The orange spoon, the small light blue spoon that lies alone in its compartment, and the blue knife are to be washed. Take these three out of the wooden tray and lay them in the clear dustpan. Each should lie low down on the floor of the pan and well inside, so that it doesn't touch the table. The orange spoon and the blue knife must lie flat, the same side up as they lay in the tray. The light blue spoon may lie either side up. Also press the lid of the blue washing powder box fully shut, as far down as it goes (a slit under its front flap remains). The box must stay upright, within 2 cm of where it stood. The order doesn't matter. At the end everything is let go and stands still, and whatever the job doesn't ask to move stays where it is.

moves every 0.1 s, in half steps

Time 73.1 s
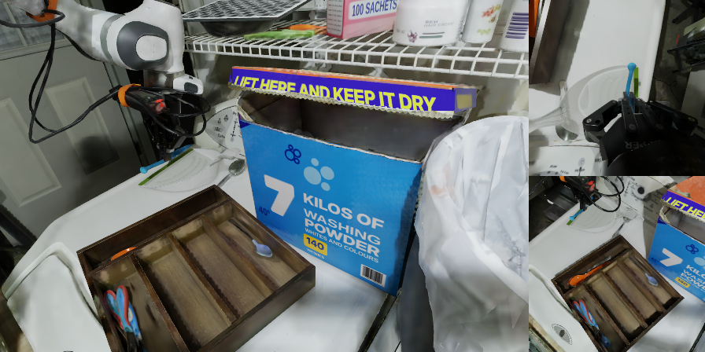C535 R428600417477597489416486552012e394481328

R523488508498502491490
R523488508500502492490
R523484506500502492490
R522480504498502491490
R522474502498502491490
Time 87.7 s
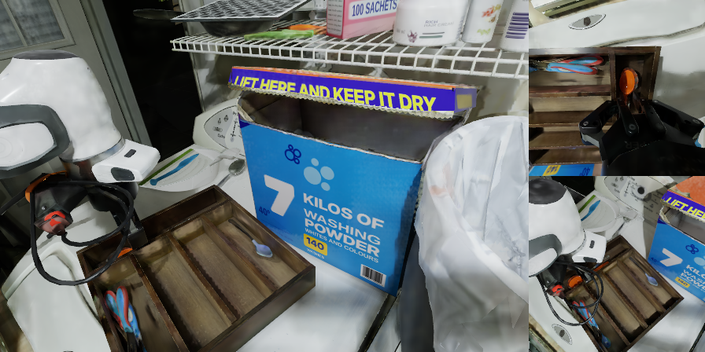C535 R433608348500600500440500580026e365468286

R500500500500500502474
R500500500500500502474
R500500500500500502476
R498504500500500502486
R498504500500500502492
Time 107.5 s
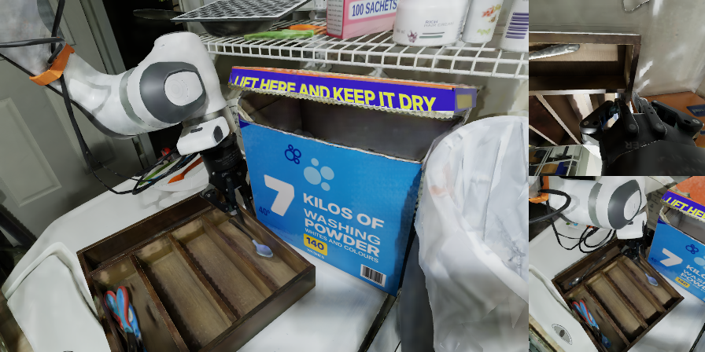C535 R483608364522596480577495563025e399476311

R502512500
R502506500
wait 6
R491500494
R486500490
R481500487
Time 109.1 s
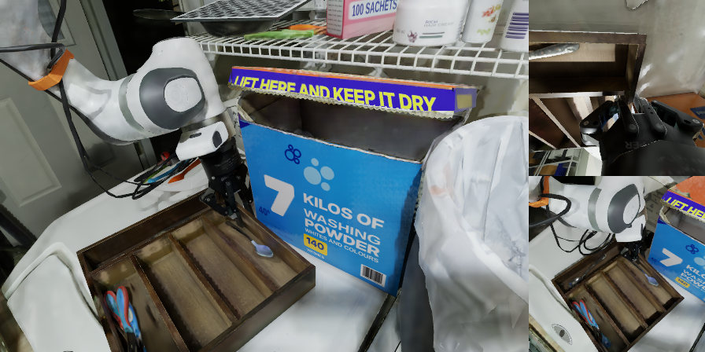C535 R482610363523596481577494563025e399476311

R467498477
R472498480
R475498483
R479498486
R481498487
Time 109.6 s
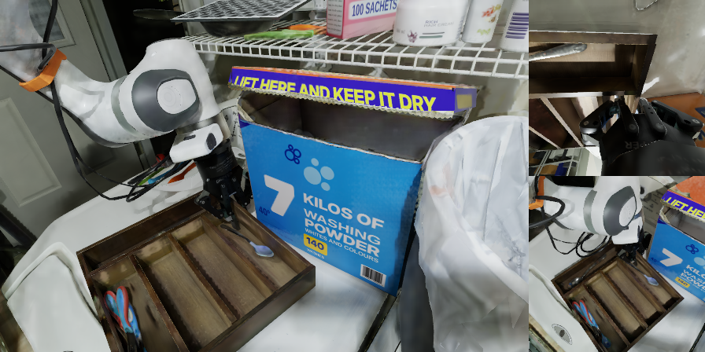C535 R480610362523596481577494563025e397475310

R484498490
R486498490
R489498493
R493498496
R499498498
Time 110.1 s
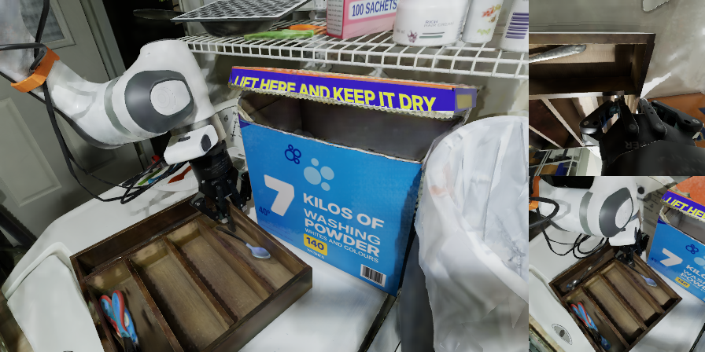C535 R478610361522596481577495563025e396475309

hold
hold
hold
hold
R503490505
R504480507
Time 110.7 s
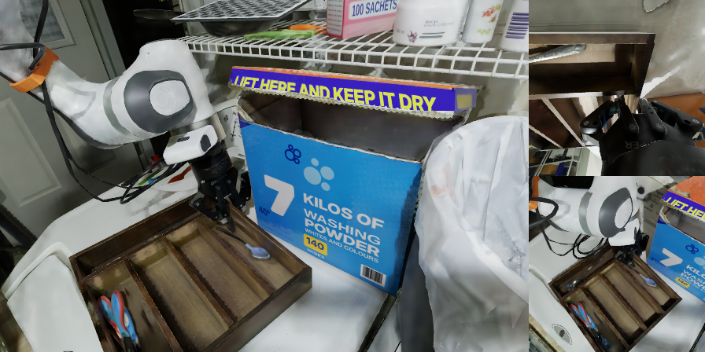C535 R478610361523595481577495563025e395474309

R504458507
R504438509
R502424509
R502416509
R494428500504490509500
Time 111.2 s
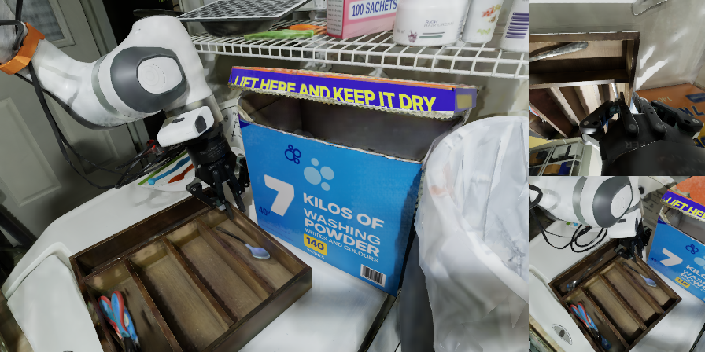C535 R479600361523596481578493562025e391472306

R488444491509482515500
R484466481513478520500
R484484473513476520500
R485494471512478518500
R490498481511480513500
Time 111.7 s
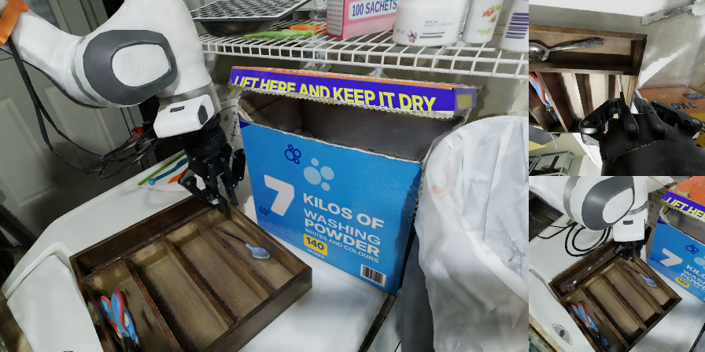C535 R476595357514599490572497569025e385470302

R492502490510484509500
R497506495511486507500
R499510496509486506500
R501512496509488506500
R504508499507490504500
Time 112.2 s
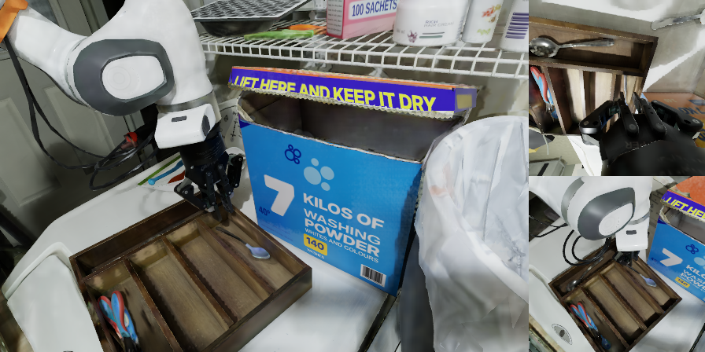C535 R473597355509599494568498573025e384470300

R508504502506492501500
R509500504504494499500
R511500507504494499500
R511498507504496499500
R511498507504496499500
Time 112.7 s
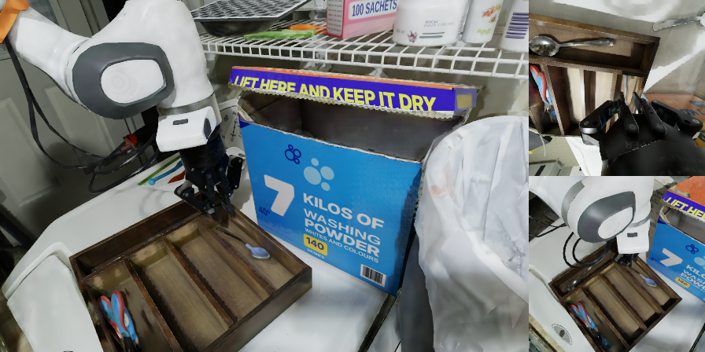C535 R473597355508600496567498574025e384470300

R509498504
R507500504
R503500505
R501502504
R501502504
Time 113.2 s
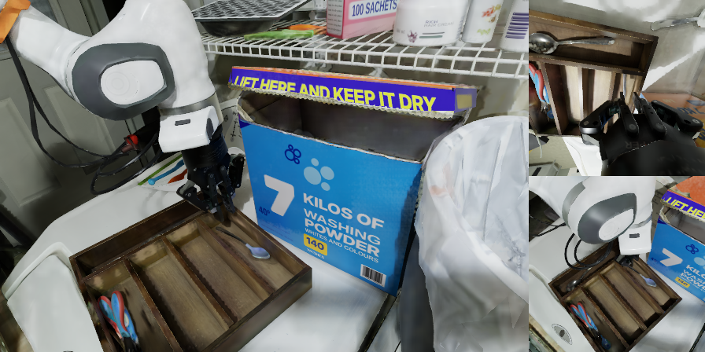C535 R474597355509600497566497575025e384470300

hold
hold
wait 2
R504516499502500499491
R507530496503498497491
R506544493503498497493
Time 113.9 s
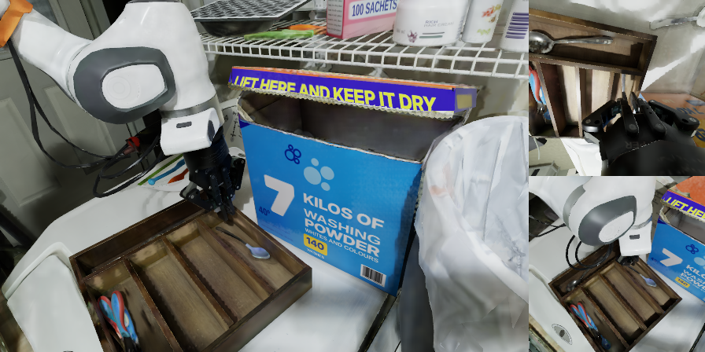C535 R475598356510599498566495575016e385470301

R502552490
R500540492
R502534492
R503528495
R504526493
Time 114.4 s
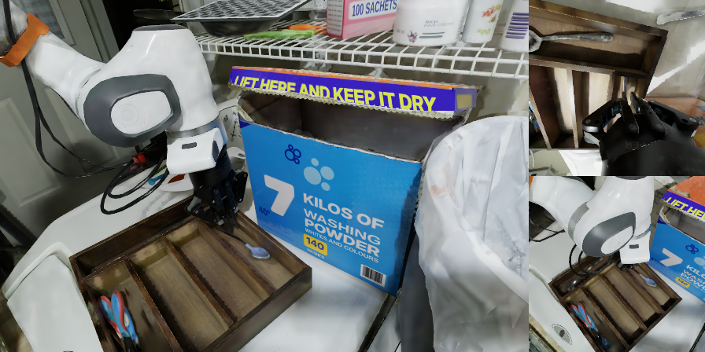C535 R475605356510600500566494575016e389471303

R502526492
R502526490
R501520490
R502518490
R502518490
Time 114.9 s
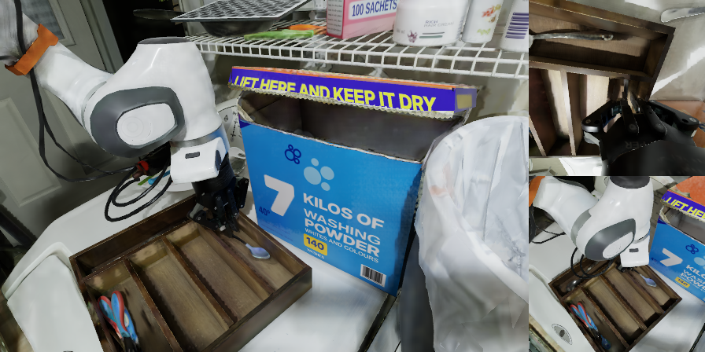C535 R475608356509600500566494575016e392472304

R502516490
R501512490
R501512490
R499512489
R499512489
R499512489
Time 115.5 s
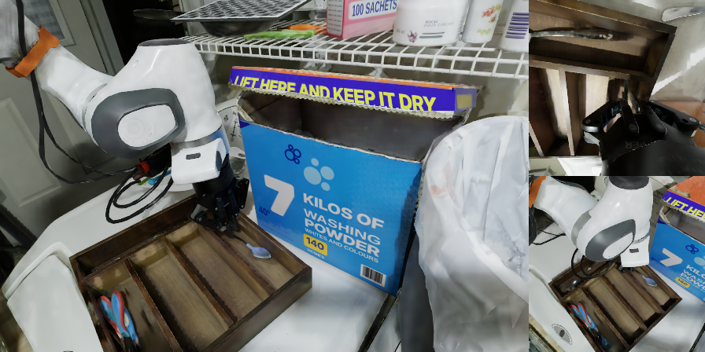C535 R476609355510600500565494576016e392472304

R499512489
R500506494
hold
hold
hold
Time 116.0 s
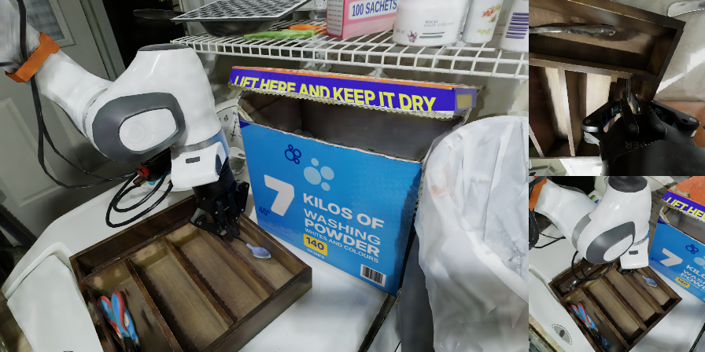C535 R476610355511599499565494575016e393472304

hold
hold
R498500500500500500484
R498500500500500500484
R498500500500500500486
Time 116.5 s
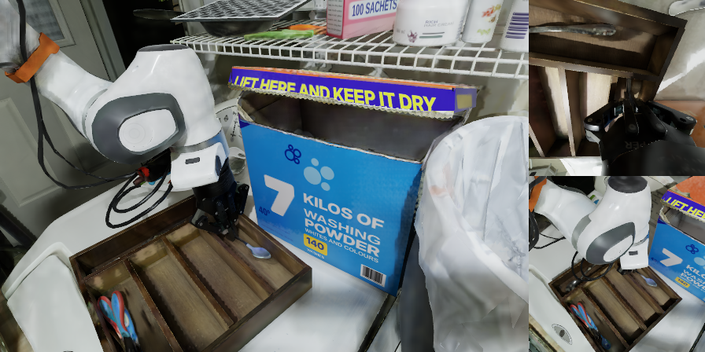C535 R476610354511599499566494575007e392472304

R498500501502500500493
R498500501502500500493
R498500501502500500493
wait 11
R498474501
R498450501
R495422503
R491398502
R470374513
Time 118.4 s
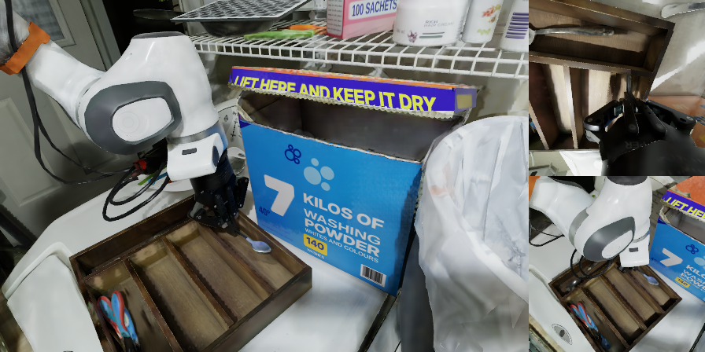C535 R476604354512599499566493575007e388471302

R450360526
R432354540
R419352549
R423376552499490504493
R430400554499482504493
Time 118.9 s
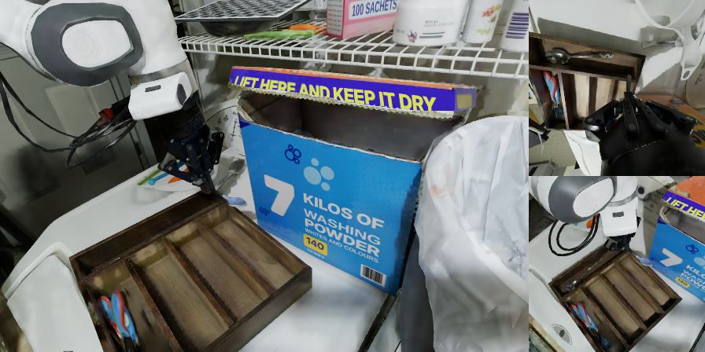C535 R467584361513599499563493577007e374468295

R446432550499470504493
R460454543499458506493
R469468542498450508493
R473474543498446508493
R473474547498444508493
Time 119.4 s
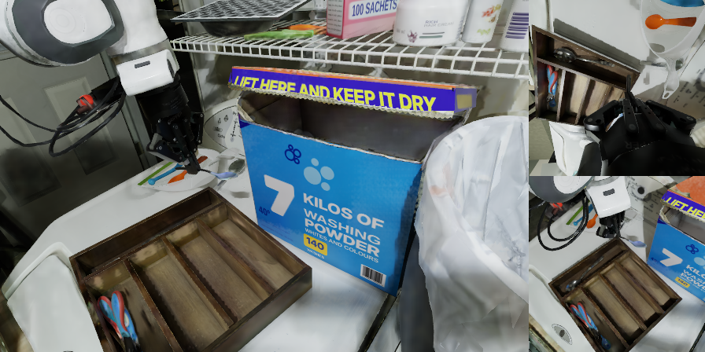C535 R461579369514599501542493590007e370468294

R472476553499444506493
R473478557499442506493
R474480559499442506493
R478482560500442508493
R480482561500442508493
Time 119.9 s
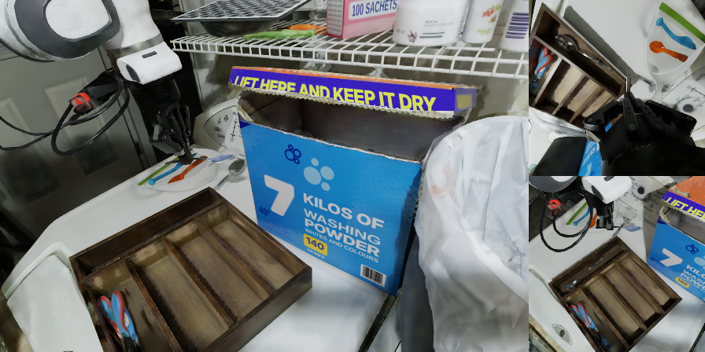C535 R456578376513599503509495599007e371468294

R482484561500442506493
R482484563499442506493
R482484563500442506493
R481482565500442506493
R481482565500442506493
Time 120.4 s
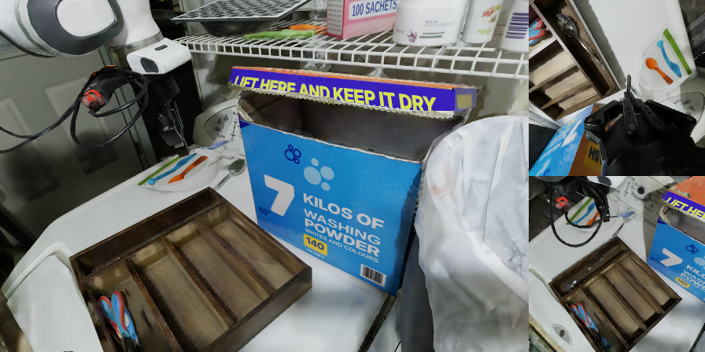C535 R452579385510599506475497597007e373468297

R482482563500442506493
R482482563500442506493
R482482563500442506493
R482484561500442506493
R481484559499442506493
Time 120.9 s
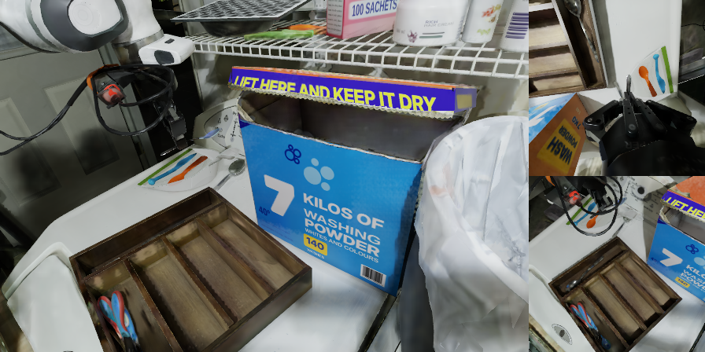C535 R449579394508599508444498583007e376469300

R482486555499442506493
R483488551499442506493
R484490547499442506493
R485492544499442506493
R480510555500454506493
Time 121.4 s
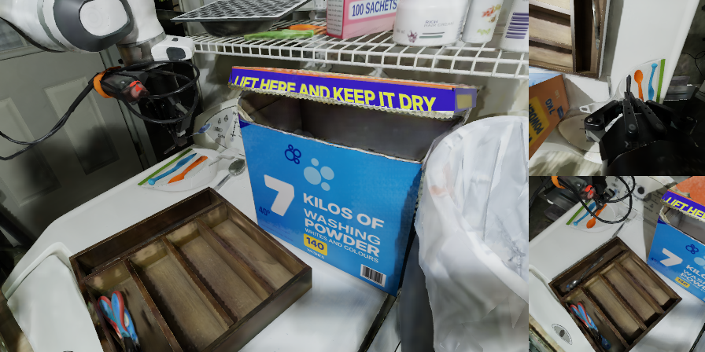C535 R447580400506599508420500560007e379470304

R475528566500468508493
R479522559500480506493
R484534556502486507493
R492536547505490505493
R495536542505492503493
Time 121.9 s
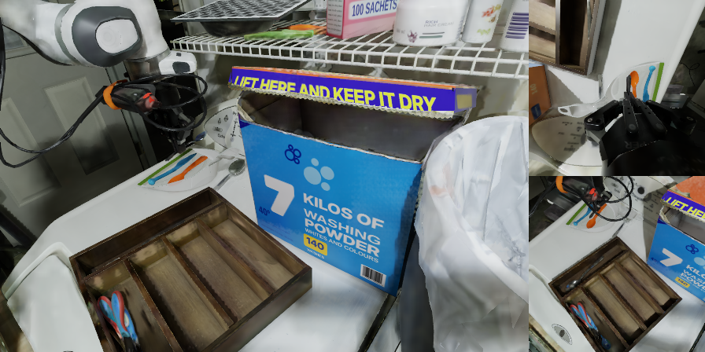C535 R443589406503600507415499553007e383471310

R497522536503494503493
R496516532503494503493
R496510530504496501493
R499508529504496501493
R499506527
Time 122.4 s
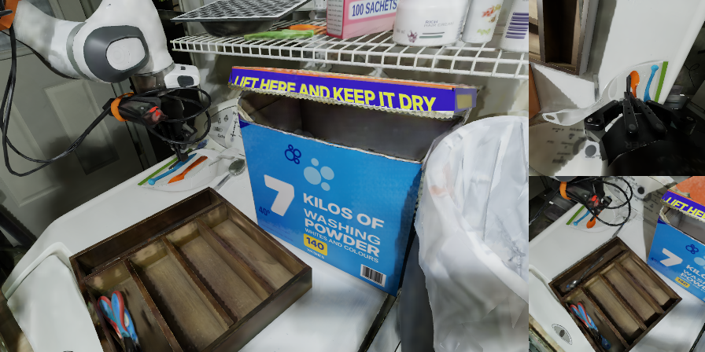C535 R443595408502600507414498552007e386473314

R500506525
R500504525
R500504525
R498502524
R498498522
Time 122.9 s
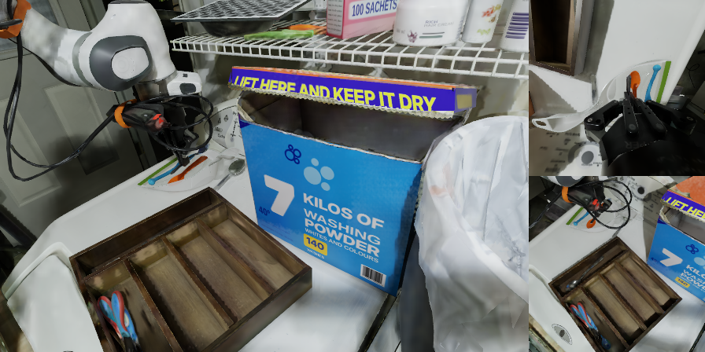C535 R443599408502600507414498552007e388474316

R501492521
R501486519
R501484519
R501484519
R501484519
R502484517
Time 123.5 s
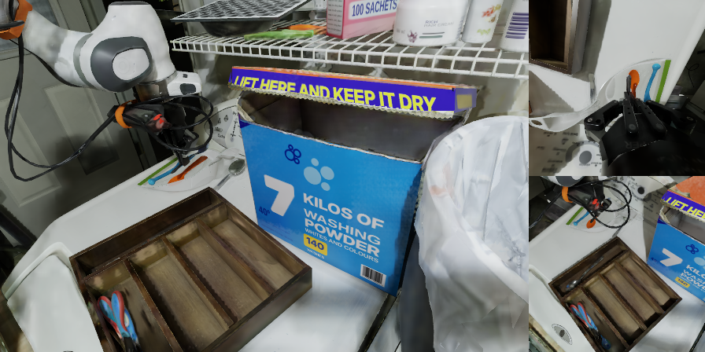C535 R442599410502600508414498551007e388474316

R503488511
R503494505
hold
R501502494
R500502494
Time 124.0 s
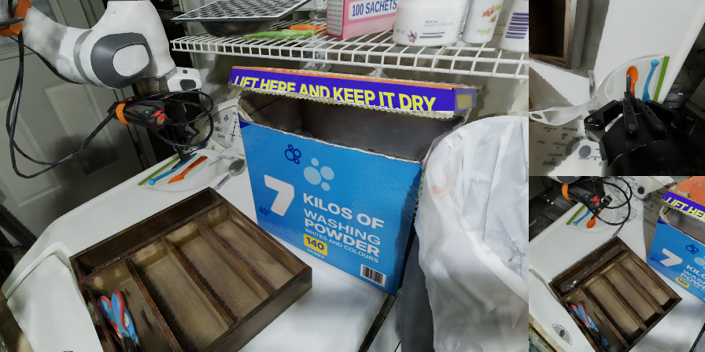C535 R443598412503600509414498551007e388474316

R499502496
R497500495
R497500497
hold
hold
